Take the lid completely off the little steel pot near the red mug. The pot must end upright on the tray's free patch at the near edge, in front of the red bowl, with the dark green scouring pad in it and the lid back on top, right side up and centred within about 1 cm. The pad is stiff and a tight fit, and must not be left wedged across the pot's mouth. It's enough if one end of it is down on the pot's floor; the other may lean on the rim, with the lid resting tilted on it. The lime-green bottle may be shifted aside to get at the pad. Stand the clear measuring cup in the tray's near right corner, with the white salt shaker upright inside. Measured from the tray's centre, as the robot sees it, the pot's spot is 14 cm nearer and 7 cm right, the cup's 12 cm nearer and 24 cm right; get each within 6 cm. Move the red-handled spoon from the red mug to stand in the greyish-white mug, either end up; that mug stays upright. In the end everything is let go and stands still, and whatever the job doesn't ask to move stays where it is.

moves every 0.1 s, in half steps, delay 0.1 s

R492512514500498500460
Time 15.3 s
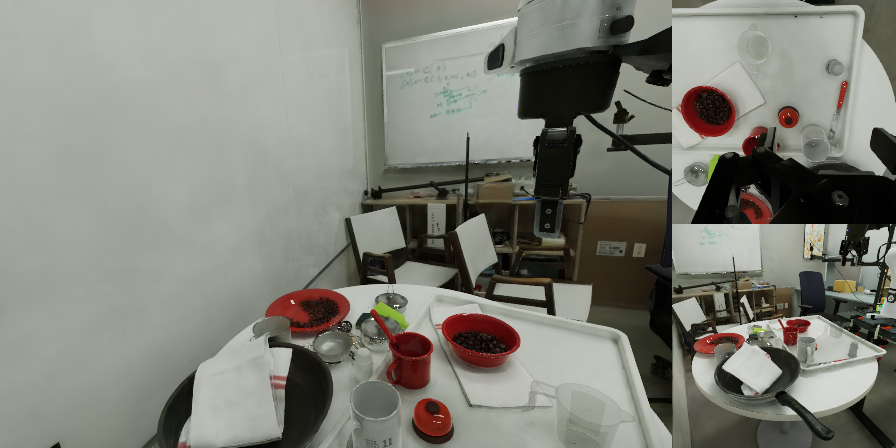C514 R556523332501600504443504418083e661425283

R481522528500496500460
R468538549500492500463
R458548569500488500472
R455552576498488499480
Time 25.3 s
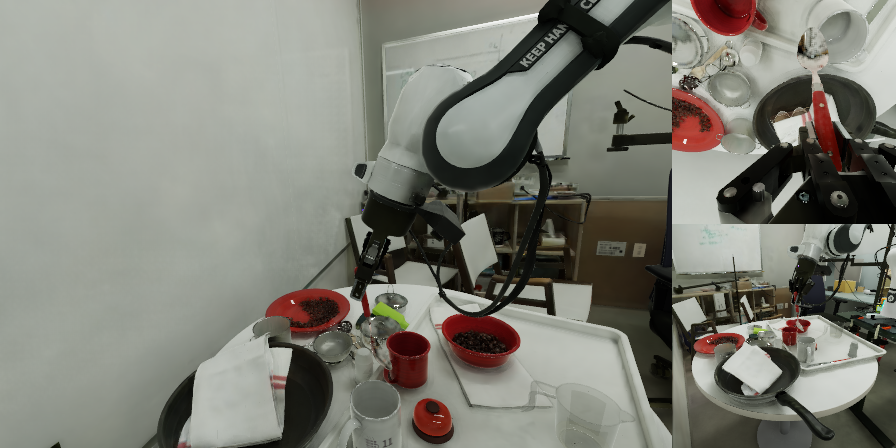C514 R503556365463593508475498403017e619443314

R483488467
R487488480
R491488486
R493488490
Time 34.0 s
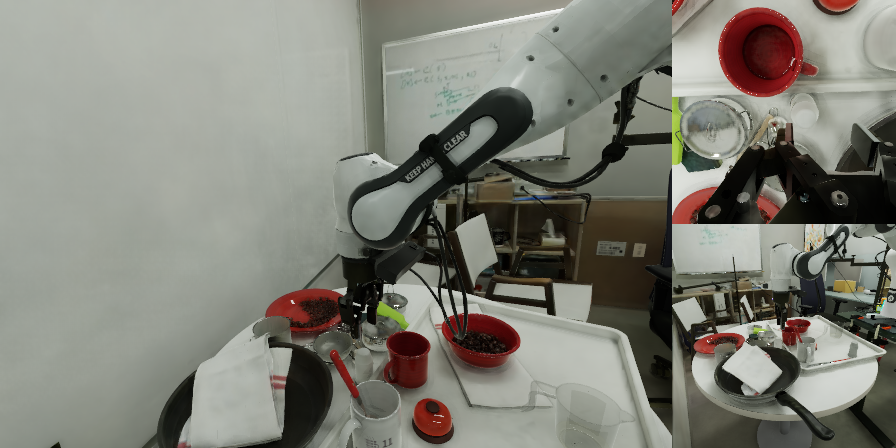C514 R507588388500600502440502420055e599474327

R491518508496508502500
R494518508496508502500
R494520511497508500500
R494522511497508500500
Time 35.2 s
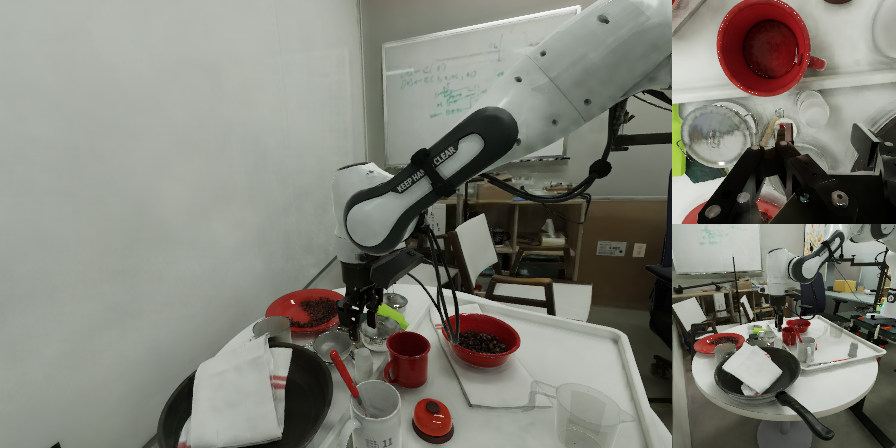C514 R507592391501600500435500424055e597480329

R498504499
hold
hold
hold
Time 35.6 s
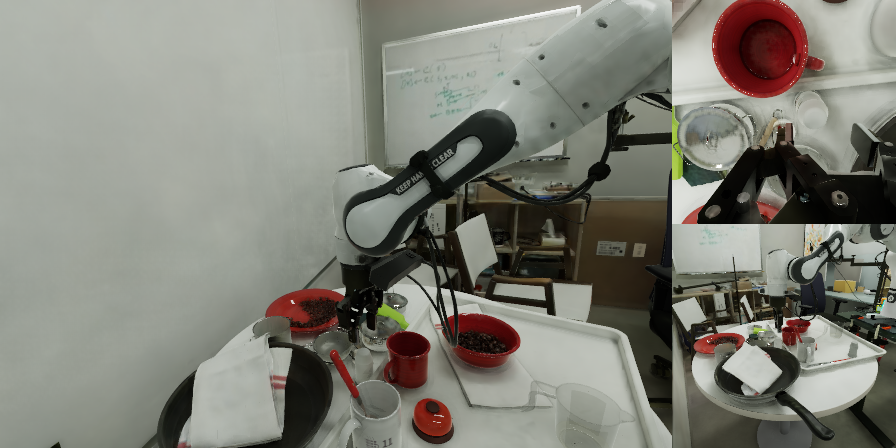C514 R507593391500600499435500424055e597481329

hold
R500512500
R500526500
R500538500
R498546503
R495544504
R491542506
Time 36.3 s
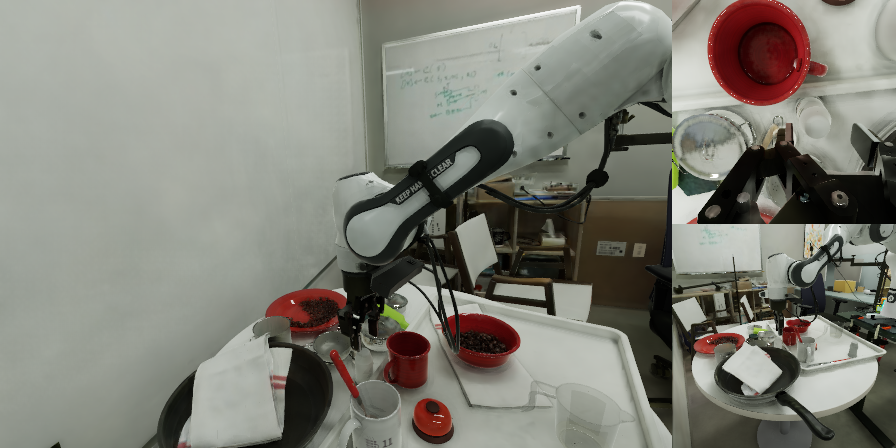C514 R508598390502600498435500424055e596483329

R490534507
R488528509
R488522509505498504500
R490518507505498504500
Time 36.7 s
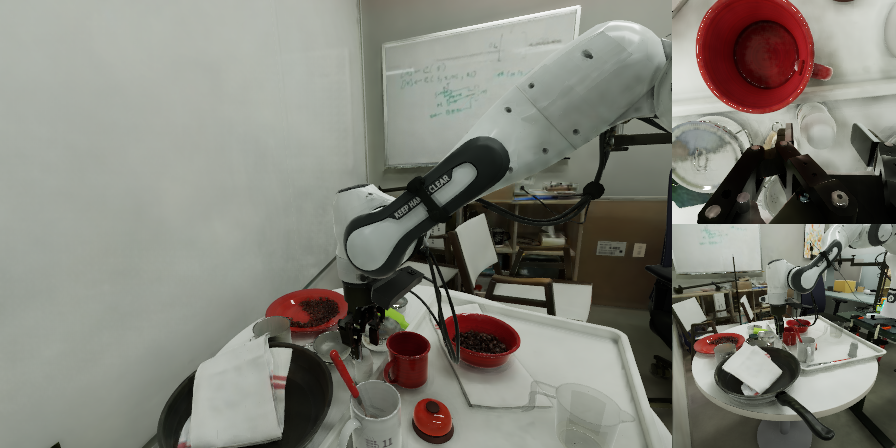C514 R508603390502600498435500424055e595487330

R490512507
R491508506
R492504507
R492502507
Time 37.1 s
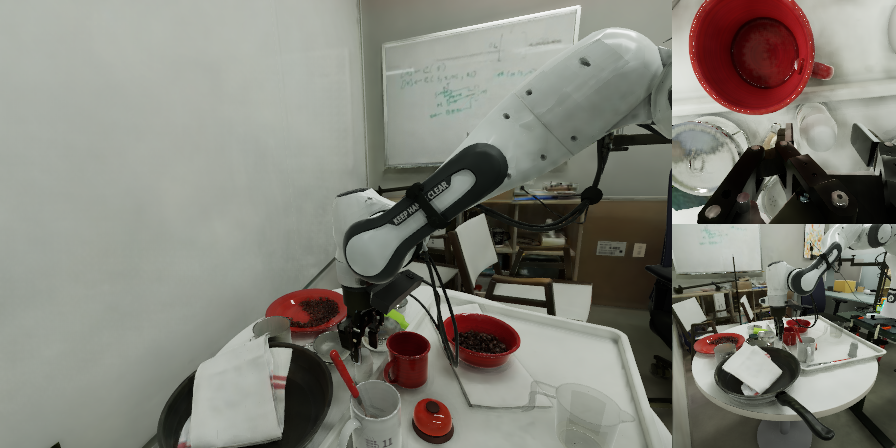C514 R507604390502600499435501424055e595488330

R494502508
R494502508
R495504506502500504460
R498504503502500501460
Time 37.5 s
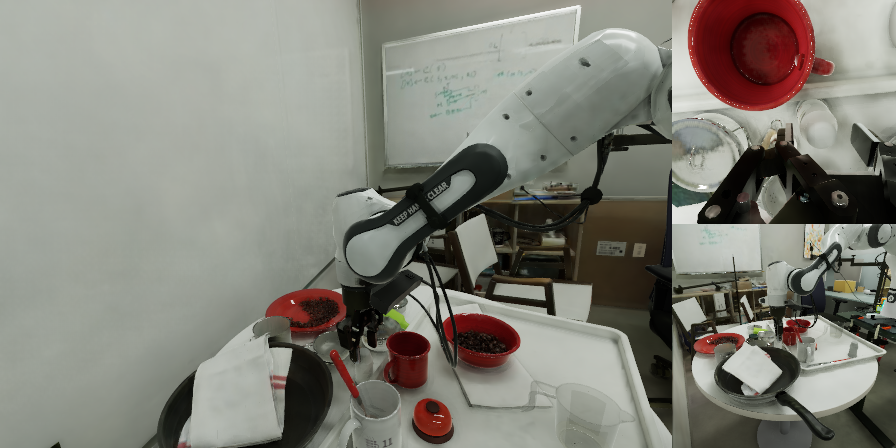C514 R507604391501600500435500424054e595488330

R500502500500500500460
R501500498500500500460
R500498500500500500465
R500498500500500500469
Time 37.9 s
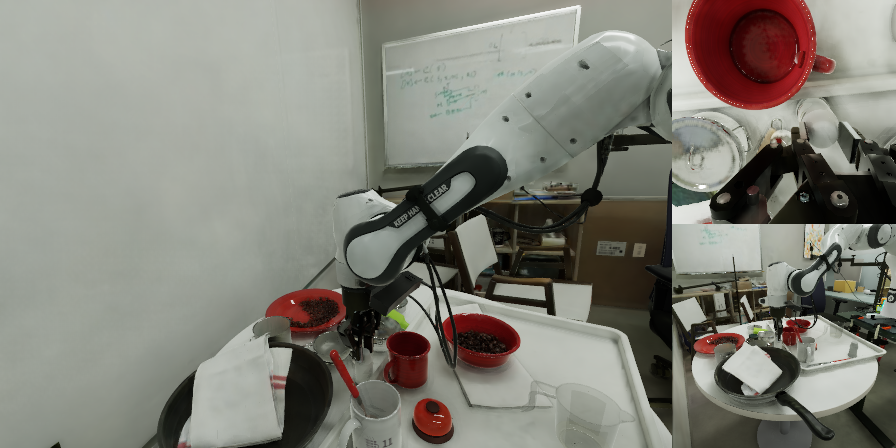C514 R506605391501600500435500424031e595488330

R501498498500500500469
R501498498500500500469
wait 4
R501480498
R501460498
R505420496
R510386493
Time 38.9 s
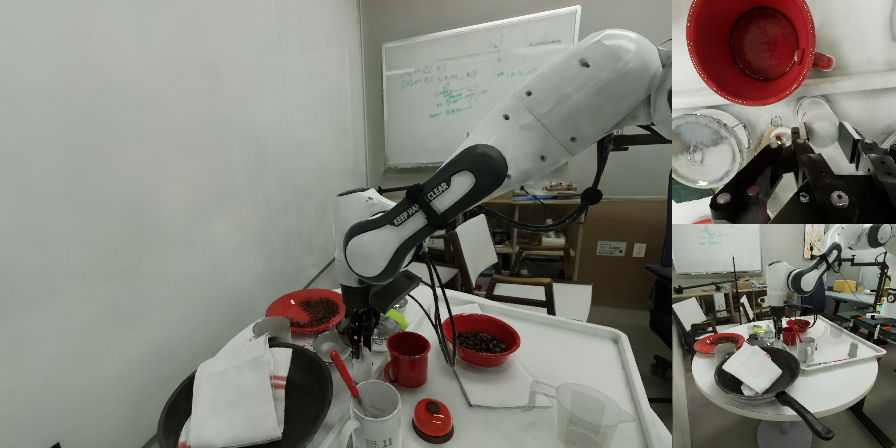C514 R506603392500600501435500424031e595487330

R528360483
R549346472496500495490
R575370457495498494490
R597400445496498492490
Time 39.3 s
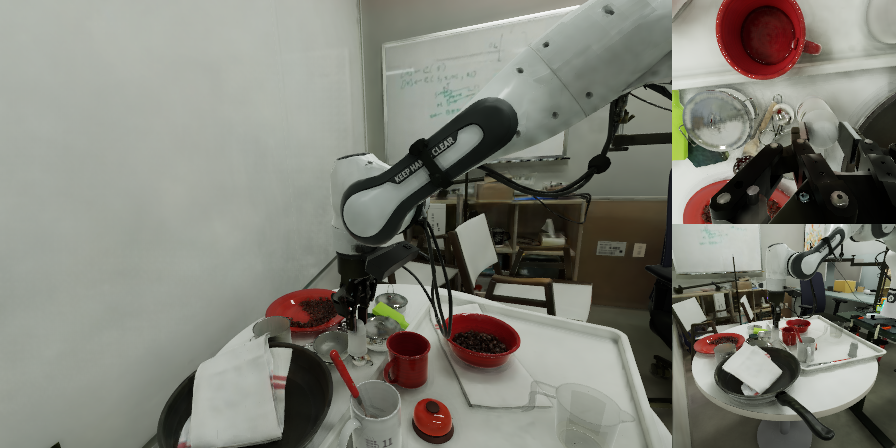C514 R504585393497600502435500424031e598477328

R607432441496498492490
R615462437496498492490
R617480438
R617490438
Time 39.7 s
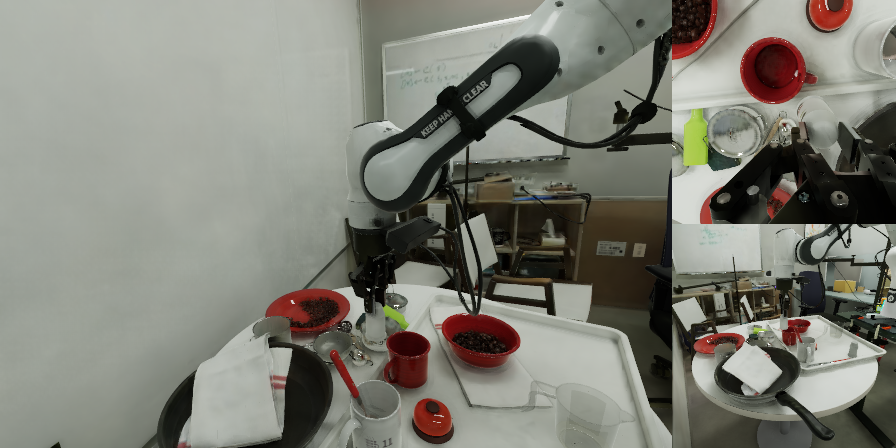C514 R515575387500600500435500424031e605462324

R617494438
R617492438
R614488438
R613486440502496501490
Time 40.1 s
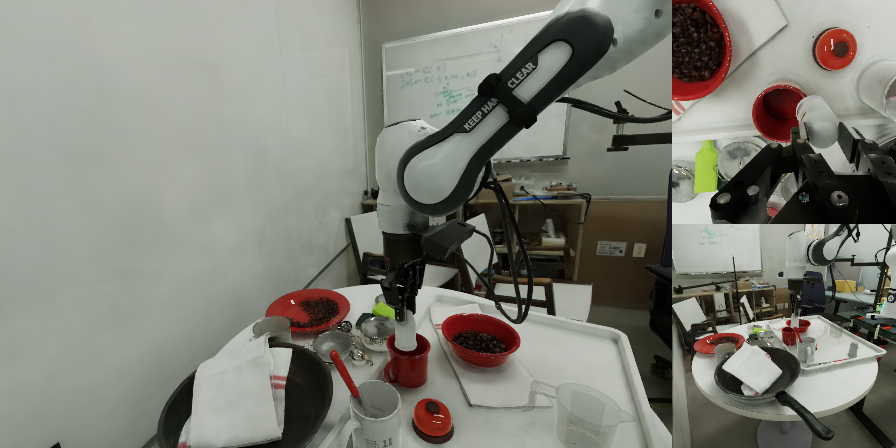C514 R528576379501600500435500424031e611452319

R613484440
R610484440
R610484440
R608484444
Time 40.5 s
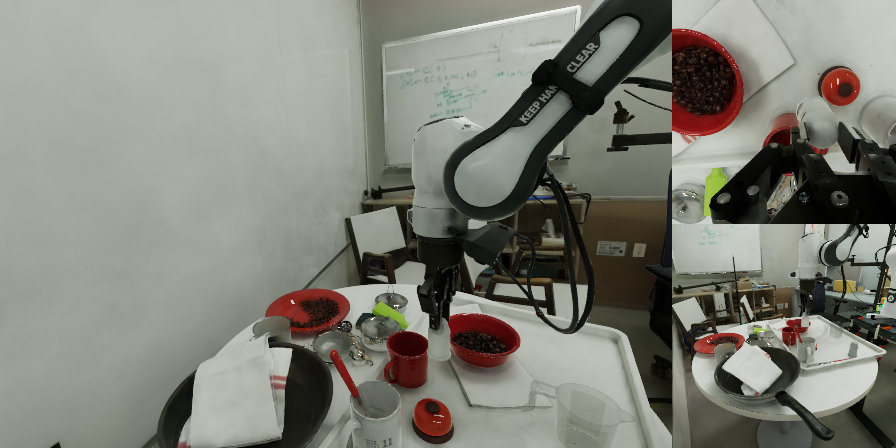C514 R542577372501600500435500424031e619443315

R605484444
R604484446502494501490
R604484446
R603484447
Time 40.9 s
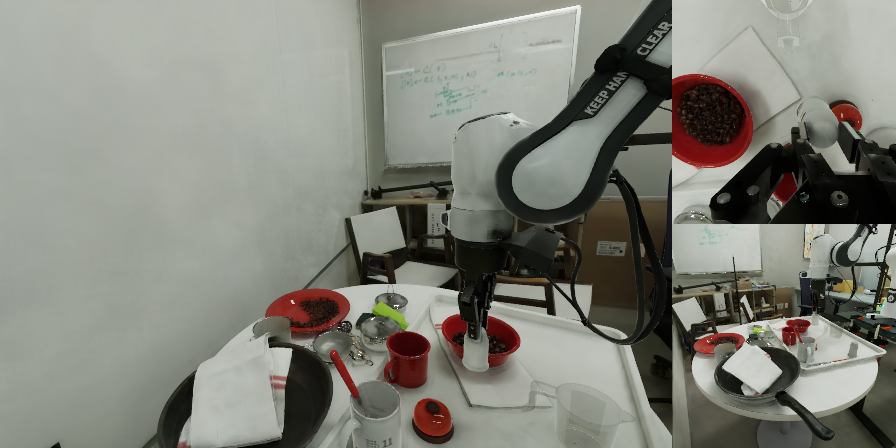C514 R556577365501600499436500423031e627437310

R601484449
R601484449
R600484450
R592482454
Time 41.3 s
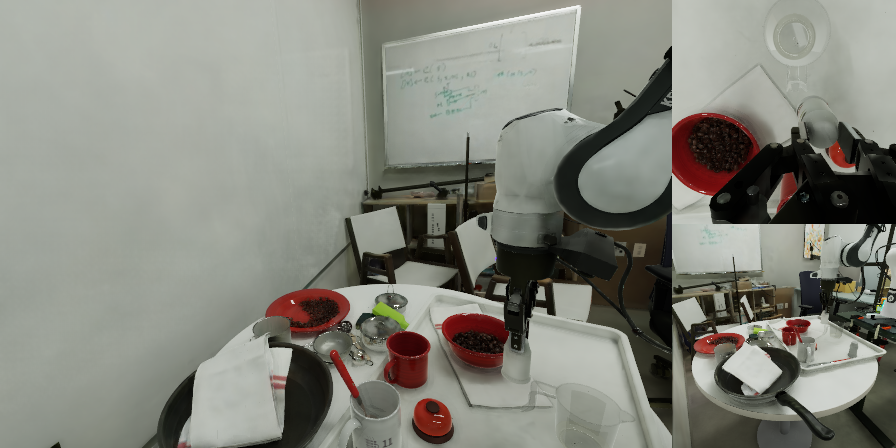C514 R569578357501600499436500423031e635432306

R582482462503496502490
R569482469503496502490
R556482475503496502490
R546484482503496502490
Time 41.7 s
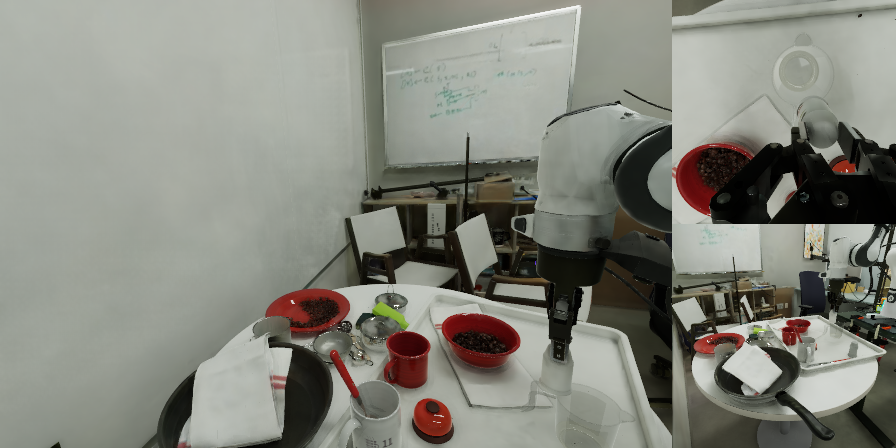C514 R580577351501600498436499423031e642429301

R533484490504496501490
R526486495504496501490
R522486497504496501490
R523488500
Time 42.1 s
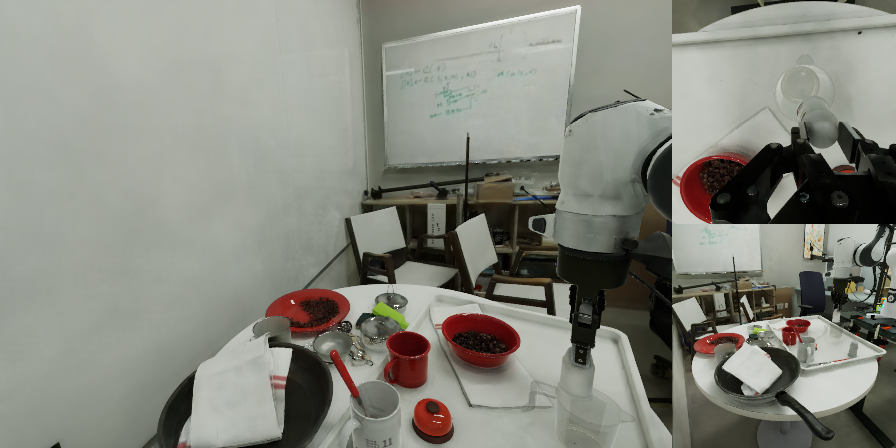C514 R585577348501600498437499422031e645428299

R524488498
R524488498
R523486500
R518486503
